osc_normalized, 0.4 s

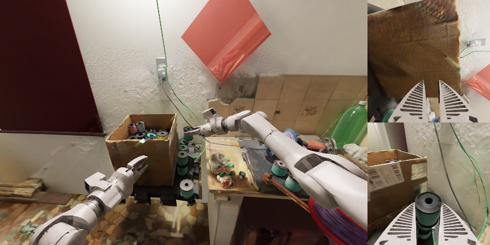R 637 -6 174, 56 67 -48, 77 -64 0, 58. L 366 198 182, 93 -31 -18, 14 -14 98, 31. Base. Camera -118 27 614, 89 0 -45, 0 -100 0

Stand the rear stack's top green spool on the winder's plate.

[-0.112, -0.345, 0.012, 0.003, -0.008, -0.337, 0.14, 0.000, 0.000, 0.000, 0.000, 0.000, 0.000, 0.47, 0.000, 0.000, 0.000]
